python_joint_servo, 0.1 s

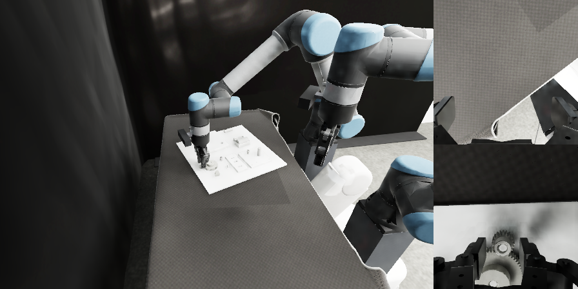R joints -179 -59 98 -129 -90 -15, 618 -100 37, 0 0 -100, 28 -96 0, 31. L joints -204 -118 116 -88 -90 17, 325 253 311, 0 0 -100, -66 -75 0, 85. Camera 672 709 696, -12 -81 -57, -99 15 -1
right.servo_j([-3.117, -1.022, 1.715, -2.258, -1.572, -0.253])
right.gripper.move(0.031)
left.servo_j([-3.564, -2.051, 2.025, -1.543, -1.566, 0.297])
left.gripper.move(0.085)

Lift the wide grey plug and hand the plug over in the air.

right.servo_j([-3.135, -1.084, 1.819, -2.435, -1.525, -0.285])
right.gripper.move(0.032)
